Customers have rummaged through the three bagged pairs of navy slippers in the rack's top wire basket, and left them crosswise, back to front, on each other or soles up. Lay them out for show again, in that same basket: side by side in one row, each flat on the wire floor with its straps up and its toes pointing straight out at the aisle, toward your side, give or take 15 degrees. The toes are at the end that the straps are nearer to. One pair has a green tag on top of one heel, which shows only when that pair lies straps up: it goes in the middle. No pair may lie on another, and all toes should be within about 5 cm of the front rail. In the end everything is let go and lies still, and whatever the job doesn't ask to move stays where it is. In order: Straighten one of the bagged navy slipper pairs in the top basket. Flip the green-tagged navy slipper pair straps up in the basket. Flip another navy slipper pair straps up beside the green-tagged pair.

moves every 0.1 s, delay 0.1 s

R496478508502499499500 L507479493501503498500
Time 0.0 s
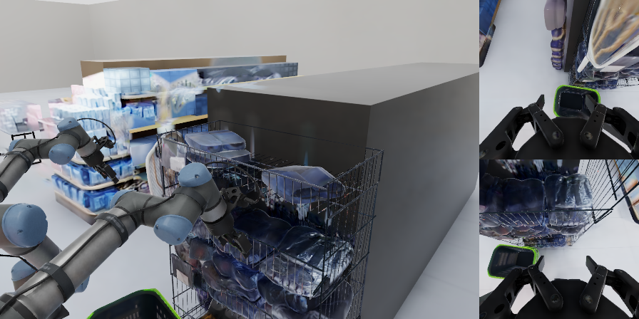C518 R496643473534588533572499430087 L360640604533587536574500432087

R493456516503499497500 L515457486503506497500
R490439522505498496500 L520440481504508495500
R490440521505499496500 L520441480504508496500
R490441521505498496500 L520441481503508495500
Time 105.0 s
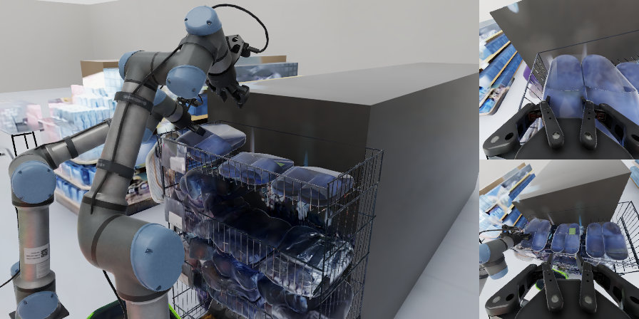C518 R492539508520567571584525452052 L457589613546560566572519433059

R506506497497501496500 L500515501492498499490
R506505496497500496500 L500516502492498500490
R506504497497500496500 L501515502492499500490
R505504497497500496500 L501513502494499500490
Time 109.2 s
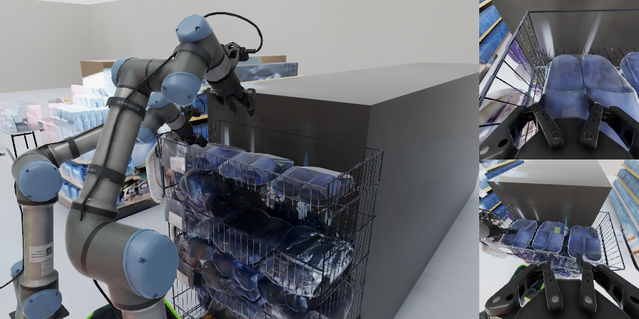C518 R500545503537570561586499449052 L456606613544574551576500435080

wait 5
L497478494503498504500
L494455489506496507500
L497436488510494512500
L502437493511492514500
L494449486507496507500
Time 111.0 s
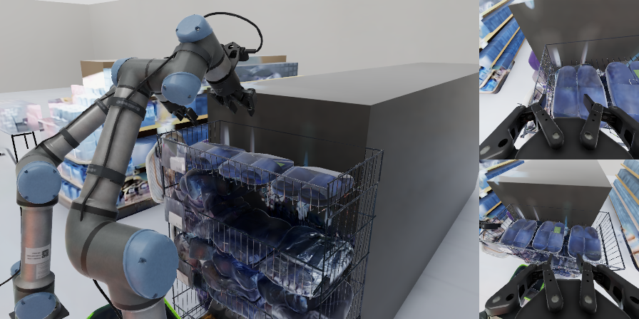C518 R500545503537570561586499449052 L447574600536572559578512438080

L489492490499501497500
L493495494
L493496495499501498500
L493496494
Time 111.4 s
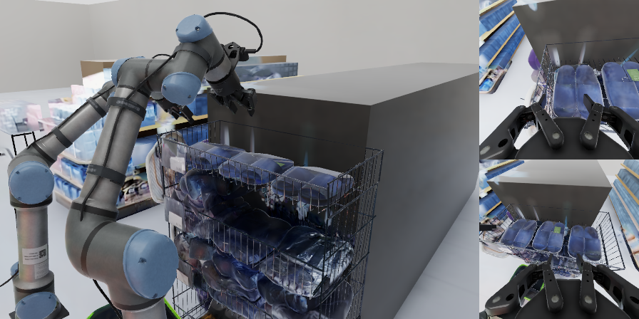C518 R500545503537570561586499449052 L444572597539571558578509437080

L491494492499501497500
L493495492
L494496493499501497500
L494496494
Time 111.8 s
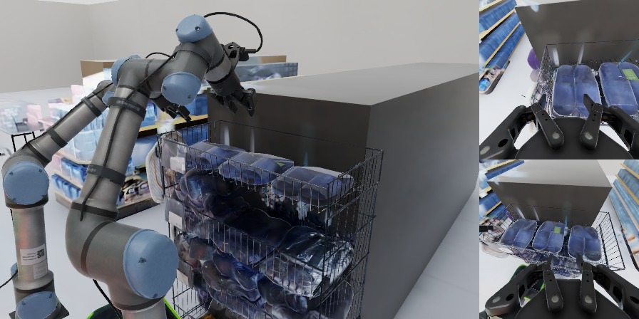C518 R500545503537570561586499449052 L441570595542571557577506437080

L494496495499501498500
L495496496
L495497496
L496497496500501499500
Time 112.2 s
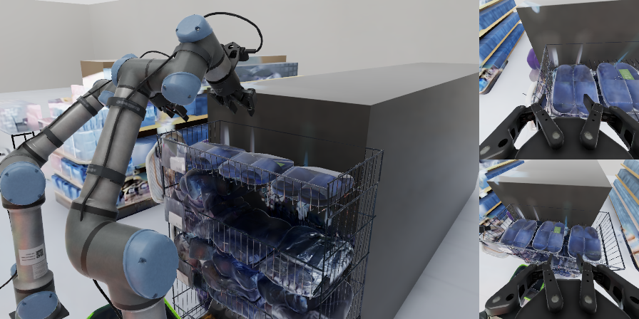C518 R500545503537570561586499449052 L439569594543571556577504436080

L495497495
L496498496
L497498497499501499500
L497498497
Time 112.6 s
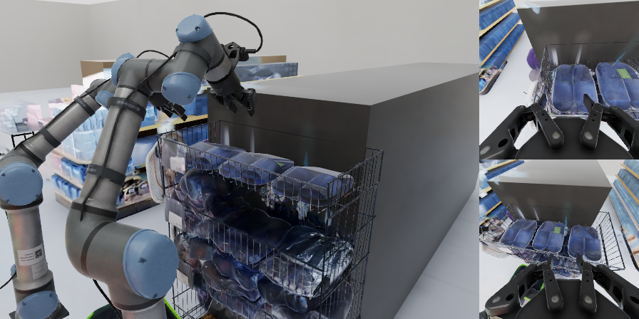C518 R500545503537570561586499449052 L438568592545570556576503435080

L497498497
L497499497
L497499498
L497498498
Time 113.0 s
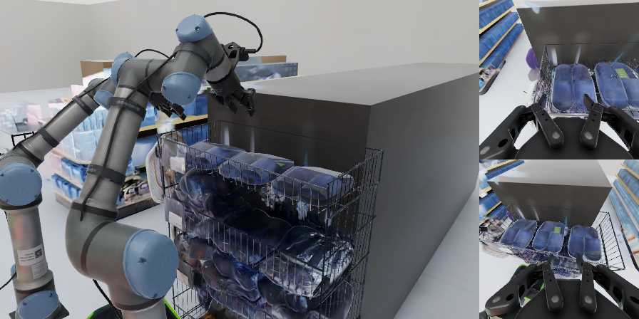C518 R500545503537570561586499449052 L437568592546570555576502435080

L497499498500500499500
L498499497
L498498497
L498498497
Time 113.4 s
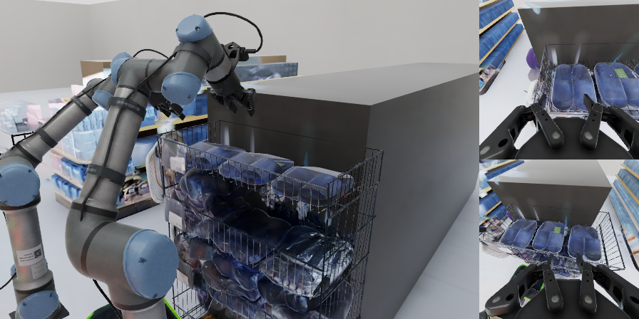C518 R500545503537570561586499449052 L437567591546570555576501435080

L497498498499501499500
L497498498
L497499498
L498499498
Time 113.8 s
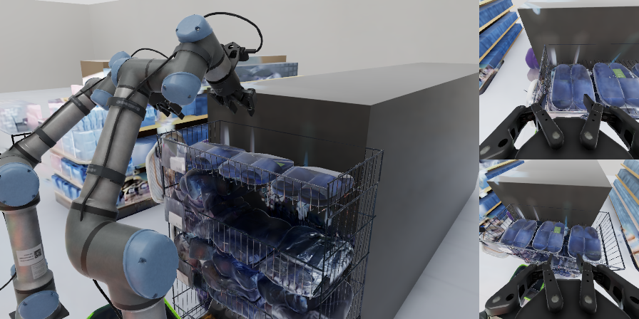C518 R500545503537570561586499449052 L436567590547570554575500434080

L499499499
hold
hold
hold
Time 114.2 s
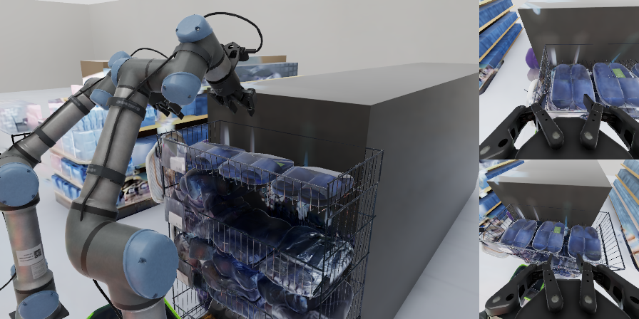C518 R500545503537570561586499449052 L436566590547570554575500434080

hold
hold
hold
hold
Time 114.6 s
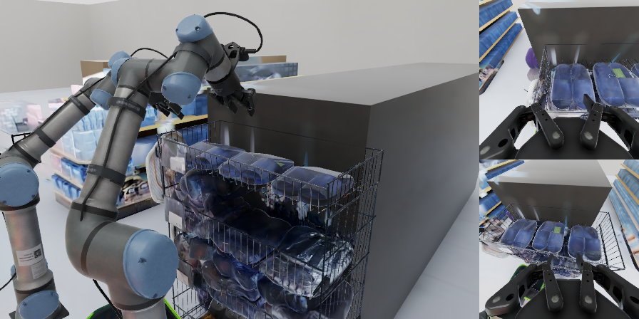C518 R500545503537570561586499449052 L436566590547570554575500434080

hold
hold
hold
hold
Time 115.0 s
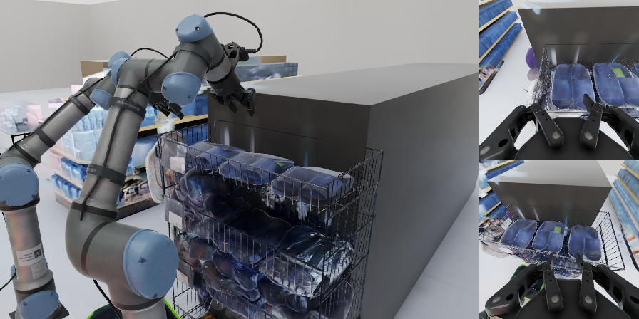C518 R500545503537570561586499449052 L436566590547570554575500434080

hold
hold
hold
hold
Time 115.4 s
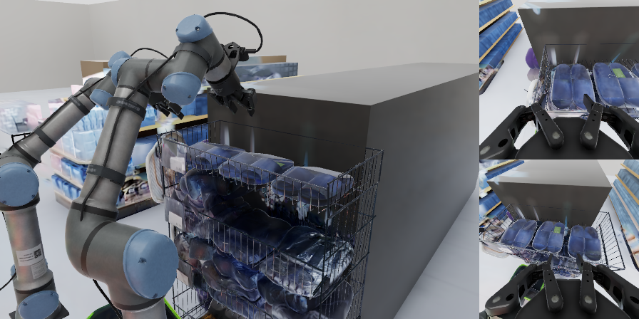C518 R500545503537570561586499449052 L436566590547570554575500434080

done
